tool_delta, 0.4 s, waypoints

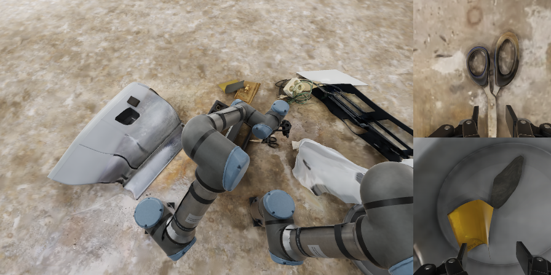R 788 940 30, -28 96 1, -4 0 -100, 65. L 329 1015 531, 0 100 0, -10 0 -100, 37. Camera 1047, 0 88 47, 100 0 0

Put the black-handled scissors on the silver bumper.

R500500499500501500499 L500501515500500500501
